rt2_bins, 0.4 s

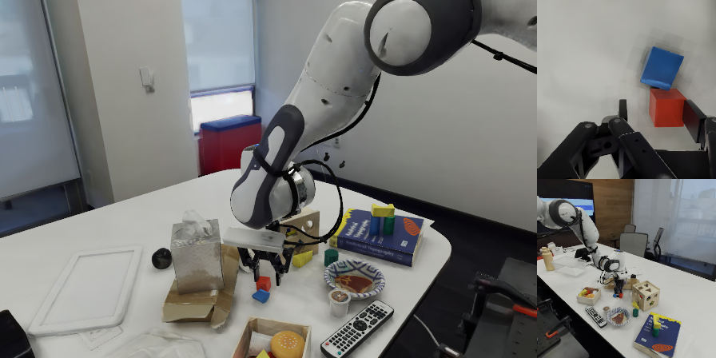R 642 -36 39, -3 -1 -100, 94 33 -3, 54. Camera 154 534 599, 60 -71 -36, -77 -64 -2

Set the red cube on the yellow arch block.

0 128 128 128 128 127 128 98
